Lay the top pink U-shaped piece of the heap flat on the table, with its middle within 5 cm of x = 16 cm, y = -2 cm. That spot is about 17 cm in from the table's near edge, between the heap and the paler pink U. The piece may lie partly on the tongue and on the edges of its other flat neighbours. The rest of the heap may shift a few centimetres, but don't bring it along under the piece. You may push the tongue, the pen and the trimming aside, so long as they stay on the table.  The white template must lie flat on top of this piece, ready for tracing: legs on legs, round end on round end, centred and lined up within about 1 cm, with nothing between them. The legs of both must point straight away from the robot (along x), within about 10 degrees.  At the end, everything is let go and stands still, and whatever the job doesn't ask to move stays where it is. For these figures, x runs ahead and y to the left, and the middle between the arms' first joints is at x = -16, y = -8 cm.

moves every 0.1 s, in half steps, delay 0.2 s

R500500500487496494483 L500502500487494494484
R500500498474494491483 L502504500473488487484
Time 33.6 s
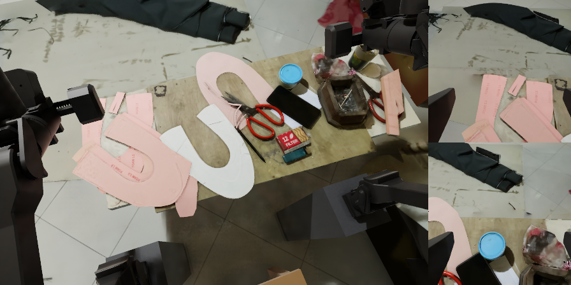C568 R570614361478564574596500528087 L419612316475561576595502530086

R499500496468492490480 L500500498466484484482
R502500498468492490489 L500500498466482484490
R502500498467490488475 L502502498466482484477
R500498498467492488492 L502500498468484484494
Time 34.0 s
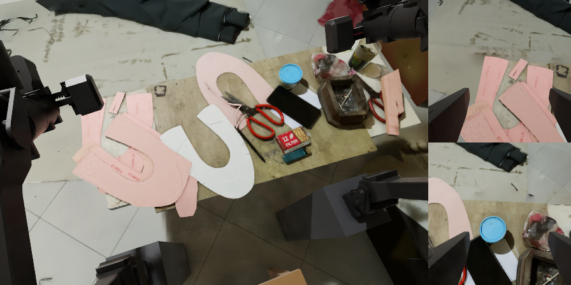C568 R570614361480577560595500532053 L419613316476575561593500537055

R500500498467492488475 L502502498468484484476
R500500498467492488492 L502500498469484486494
R500500498480494494491 L500500500480490492492
R500498498496498499508 L500500500493496497509
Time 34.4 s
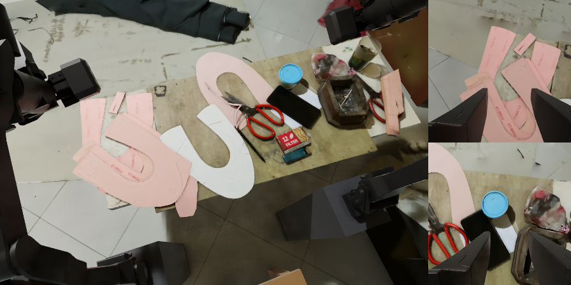C568 R570614361484592537593501538012 L419614315480591537588500548017

hold
hold
hold
hold
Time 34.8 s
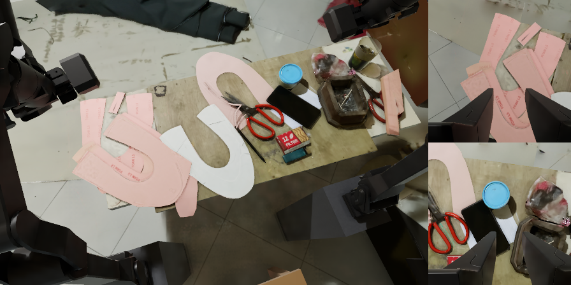C568 R570615360485593534592501539021 L419614315480592533586500550025

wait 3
L503512507499498496500
L514548532494492489500
L531600557488484482500
L552648569481474475500
L567680562476468472500
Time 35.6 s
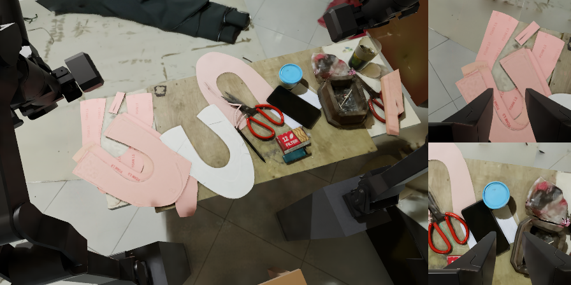C568 R570614360485593534592501539021 L421620319483594531585498553025

L578694544473466475500
L581692521473466479500
L575674498475468485500
L560638484477474488500
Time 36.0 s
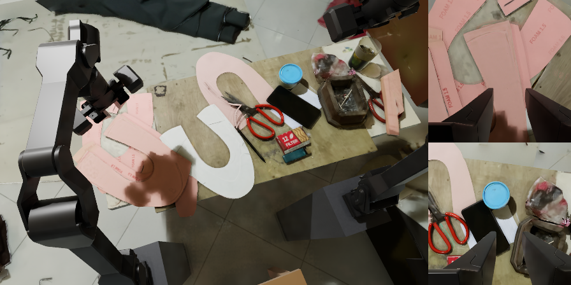C568 R570614360485593534592501539021 L435656329495599512571495570025

L538584485485484495500
L515534493493494497500
L502506500
hold
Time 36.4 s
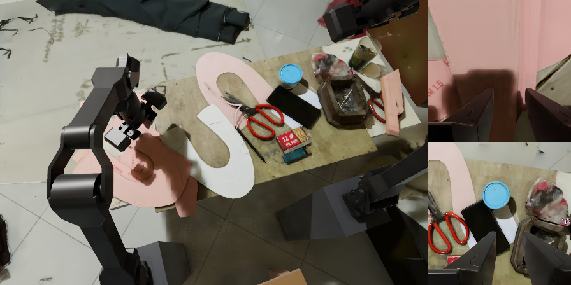C568 R570614360485593534592501539021 L446680327501600498559501581025

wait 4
L500504500
L500508500
L500512500
L500510500
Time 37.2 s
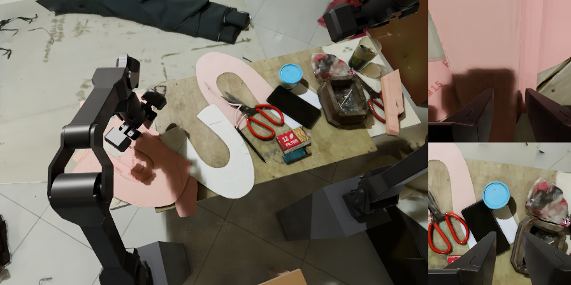C568 R570614360485593534592501539021 L445680327501600498558501581025

L500506498
L500508498
L500508500
L500510500
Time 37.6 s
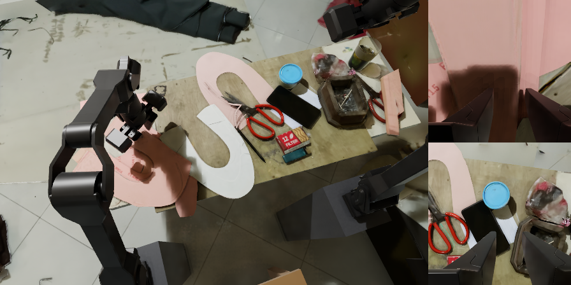C568 R570614360485593534592501539021 L445682327501600498559501581025

L500510500
L500508500
L500506500
L500508500
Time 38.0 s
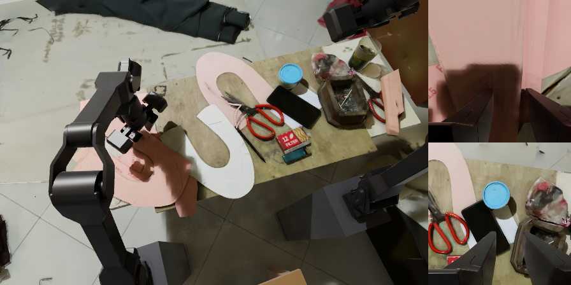C568 R570614360485593534592501539021 L445683327501600498559501581025

L500510498
L500510500
L498506500
L500506500
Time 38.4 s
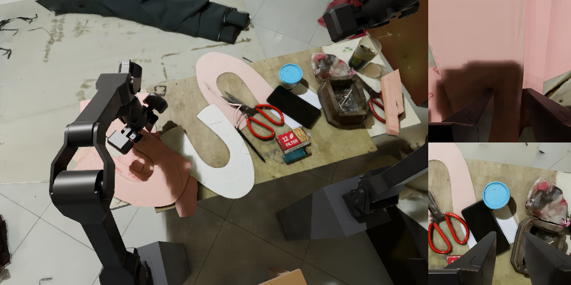C568 R570614360485593534592501539021 L445685327501600498559501581025

L500508500
L500510498
L500510498
L500500500
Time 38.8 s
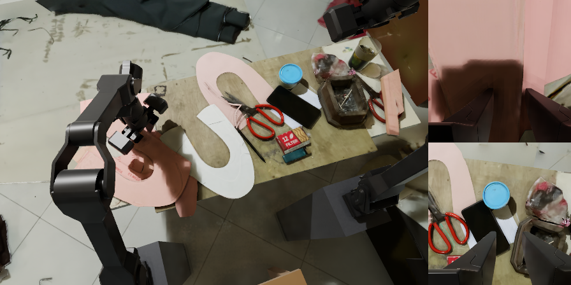C568 R570614360485593534592501539021 L445686327501600498559501581025

L500500500
hold
hold
L500504498500500500474
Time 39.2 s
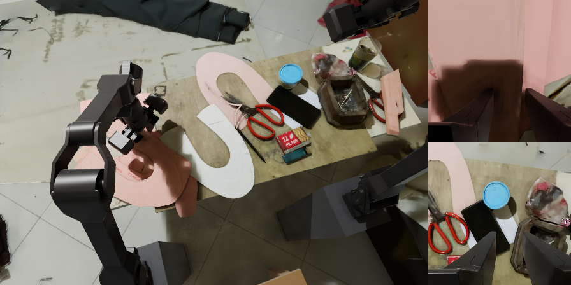C568 R570614360485593534592501539021 L445686327501600498559501581025

L500502500500500500474
L500502500500500500487
L500502498500500500493
L500502498500500500494
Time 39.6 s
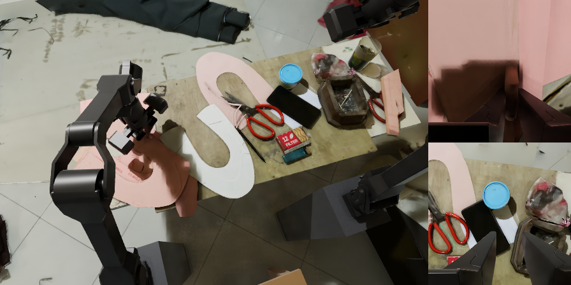C568 R570614360485593534592501539021 L445686327501600499558500581007

L500502498500500500494
hold
hold
L501474496
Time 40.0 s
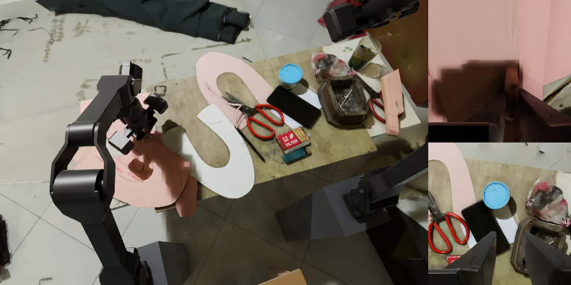C568 R570614360485593534592501539021 L445686327501600499558500581007

L500442498
L500454502
L500482502
hold
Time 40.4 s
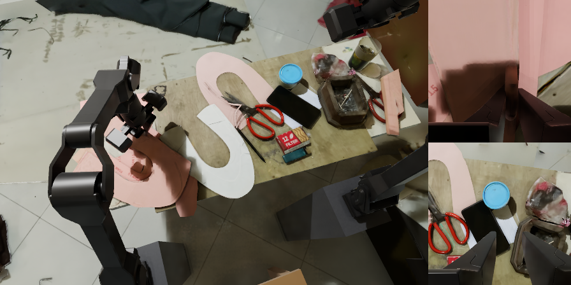C568 R570614360485593534592501539021 L445680327501600499558501581007

hold
hold
R494508499498500500500
R471524499492500502500
R440550495486500503500
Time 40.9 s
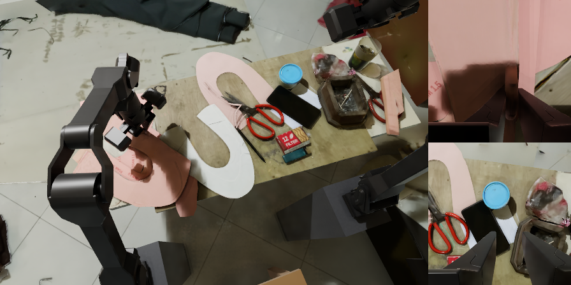C568 R569614360485593534592501539021 L445679327501600499558500581007

R414576486482500503500
R393598472478502504500
R383614451476504501500
R378626428475504497500
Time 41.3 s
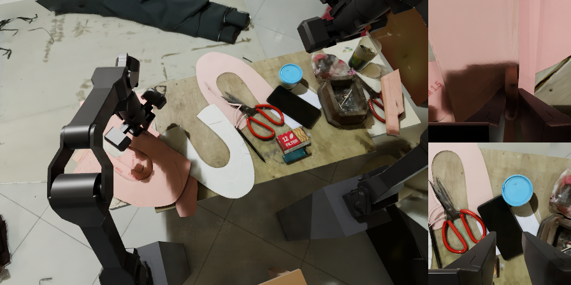C568 R556626358483595525592506538021 L445679327501600499558500581007

R386632406474504493500
R402634391475504488500
R424630380479504486500
R446620376485504485500
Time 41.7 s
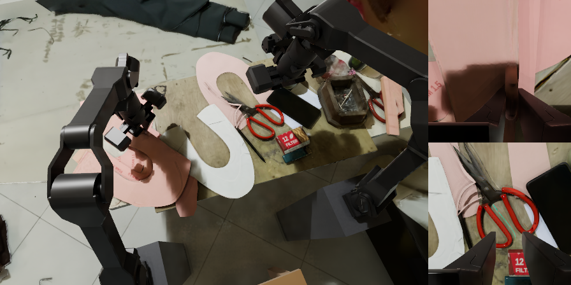C568 R532654339489599507594508534021 L445679327501600499559500581007

R468604384489504486500
R483584401491504487500
R496562425494504489500
R500536455497502494500
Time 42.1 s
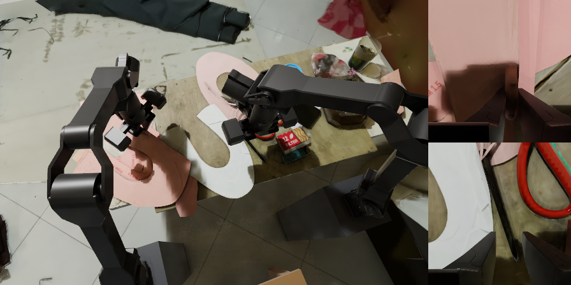C568 R525673318499600499595502531021 L445679327501600499559500581007

R501514482
R499502496
hold
hold
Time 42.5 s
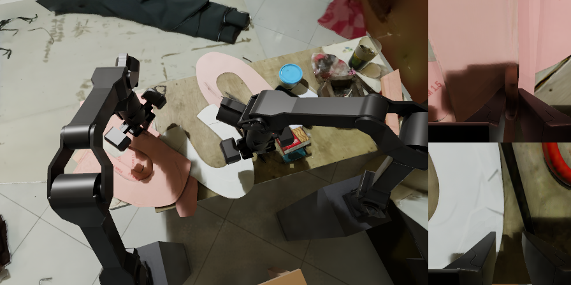C568 R525680310503600497595498530021 L445679327501600499559500581007

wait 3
R498504498
R496506499
R496508499
R496510499
R498508498
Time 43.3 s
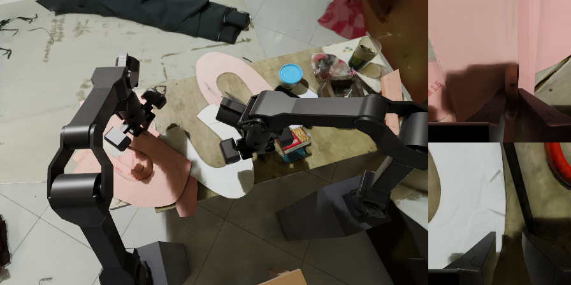C568 R524680310502600498595499530021 L445679327501600499559500581007

R498506500
R498508498
R496508499
R498510498
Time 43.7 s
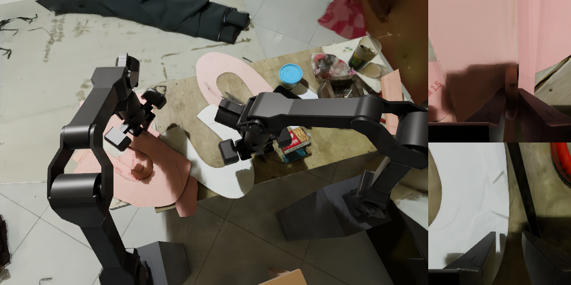C568 R524682310502600498595499530021 L445679327501600499559500581007

R500506500
R500506498
R500508500
R500510500
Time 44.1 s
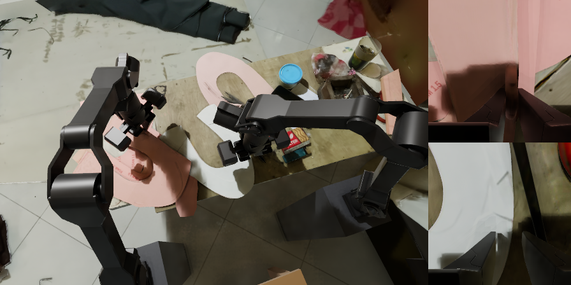C568 R523683310502600498595499530021 L445679327501600499559500581007

R500512500
R500508500
R500508500
R500508500
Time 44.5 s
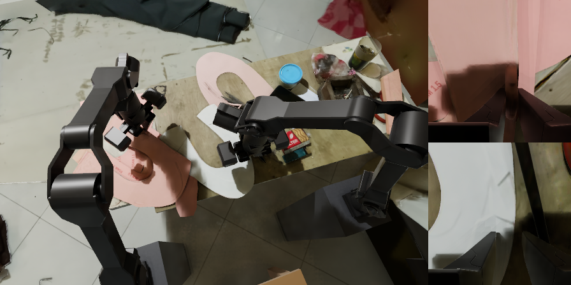C568 R523685310502600498595499530021 L445679327501600499559500581007

R500510500
R500510500
R502508500
R500500500
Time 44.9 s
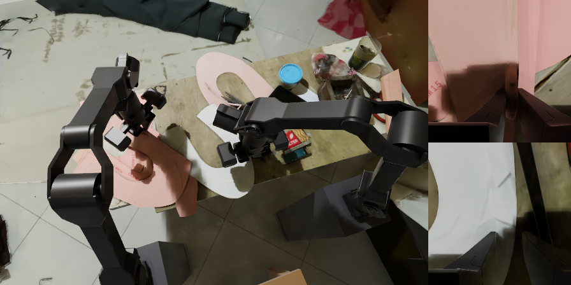C568 R523686310502600498595499530021 L445679327501600499559500581007

hold
hold
hold
R500502500500500502479
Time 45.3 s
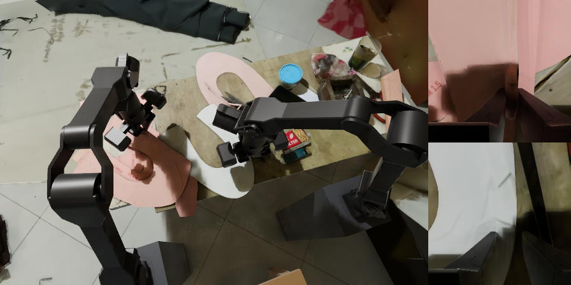C568 R523686310502600498595499530021 L445679327501600499559500581007

R500502500500500502479
R502502500500500500492
R502500500500500498493
R502500500500500498493
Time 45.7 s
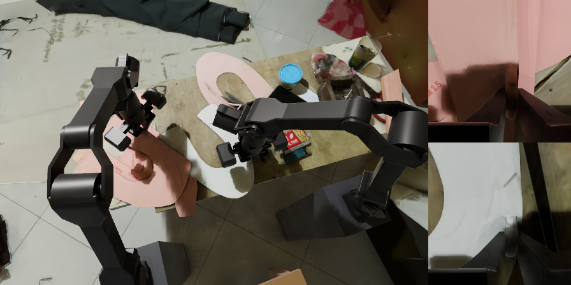C568 R522686310501600498595500530007 L445679327501600499559500581007

R502500500500500500493
hold
hold
hold
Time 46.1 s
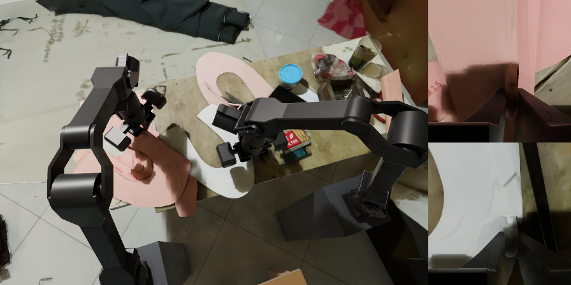C568 R522686310501600498595500530007 L445679327501600499559500581007

hold
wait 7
R505460503504500499493
R509418506506500499493
R519398513508500500493
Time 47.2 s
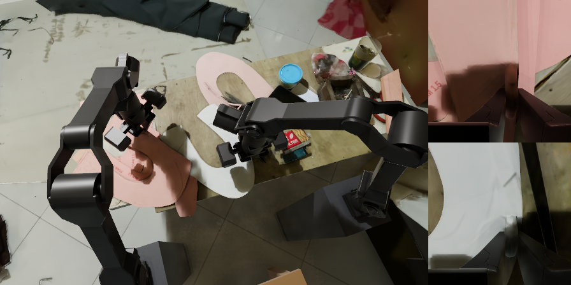C568 R522685310501600498595500530007 L445679327501600499559500581007

R524400518509500504493
R521400514512498510493
R516398509513496514493
R494404489514494518493
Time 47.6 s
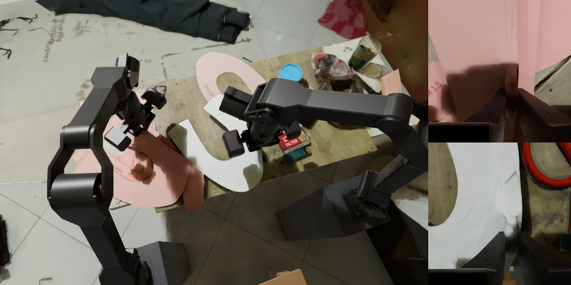C568 R526667312501600503595498530007 L445679327501600499559500581007

R472406473513494524493
R470438469510494520493
R477468478507496513493
R482486481506498509493
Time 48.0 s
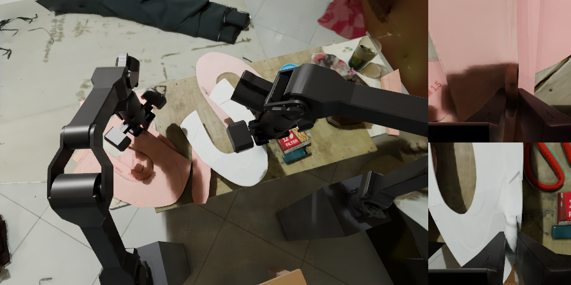C568 R524647309486598512594509534007 L445679327501600499559500581007

R480484481506498509493
R480482481506496511493
R480482481506496509493
R485486485503498507493
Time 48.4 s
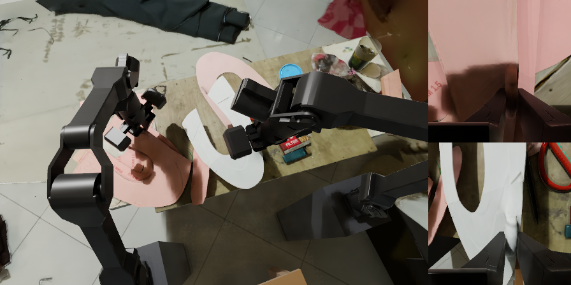C568 R521645306481597515592512536007 L445679327501600499559500581007

R485490485503498507493
R480494481503498507493
R477496478505498507493
R477494478505498507493
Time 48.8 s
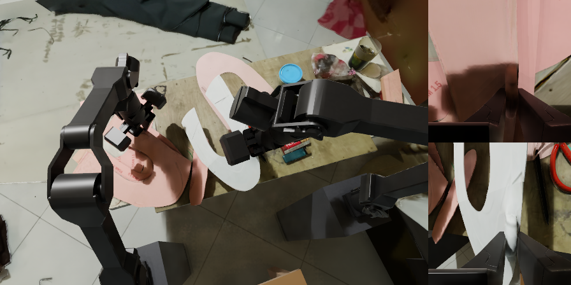C568 R517643302476595518591516539007 L445679327501600499559500581007

R478496480505498507493
R478496480503498507493
R477498478505498507493
R477498478505498507493
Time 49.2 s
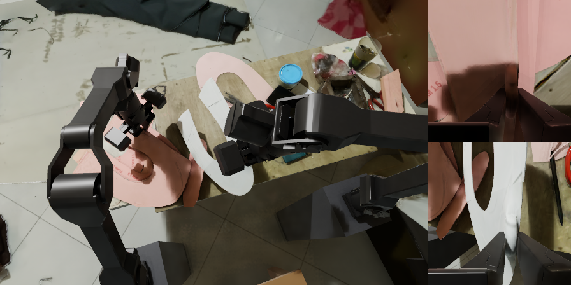C568 R513642299472594521590518541007 L445679327501600499559500581007

R478500480505498505493
R478500480505498505493
R478494480505500505493
R478488480505500505493
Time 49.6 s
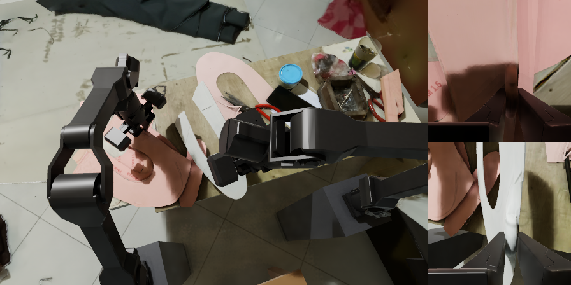C568 R509643294468592524588519543007 L445679327501600499559500581007

R478486480505498505493
R485492487
R507472505
R523452522503500504493
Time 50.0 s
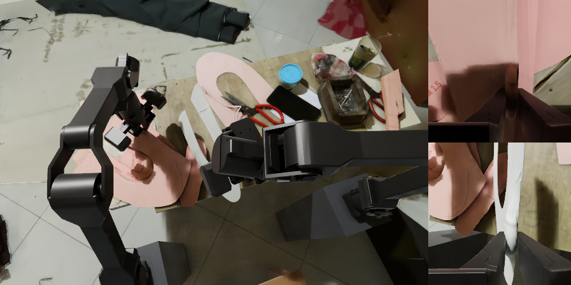C568 R505641291466590527587520544007 L445679327501600499559500581007

R546442540
R561440551505500503493
R570440558505500503493
R570440558505500503493
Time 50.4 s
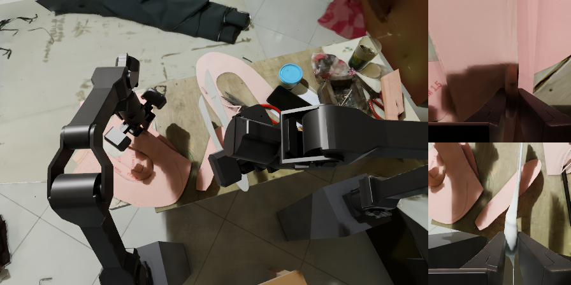C568 R511633296465589528587520544007 L445679327501600499559500581007

R568440558505500503493
R568440558505498503493
R570440556505498503493
R570440558505500503493
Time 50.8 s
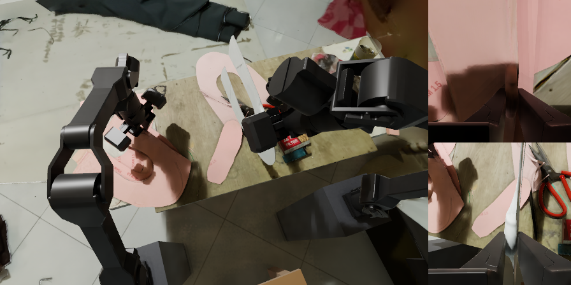C568 R525621308464588531587520545007 L445679327501600499559500581007

R570440558505500503493
R568442556505498503493
R541462533
R512488510
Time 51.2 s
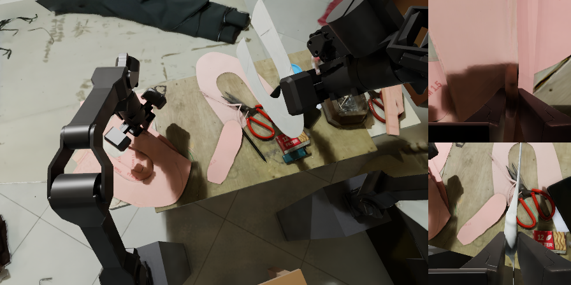C568 R541608322461586533587521545007 L445679327501600499559500581007

hold
hold
hold
hold
